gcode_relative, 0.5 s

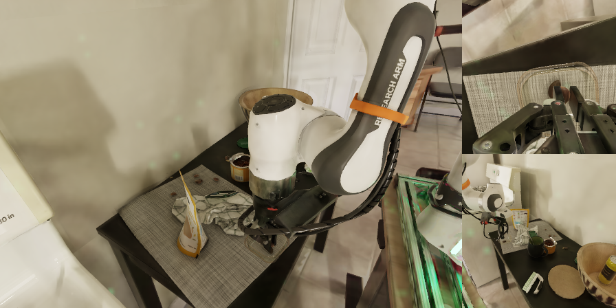R 383 192 47, -2 0 -100, 46 89 -1, 14. Camera 282 573 542, 38 -76 -54, -91 -42 -4

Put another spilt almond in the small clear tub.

G91 G1 X-7.5 Y-4.0 Z14.2 A0.3 B-0.2 C0.5 S28.7
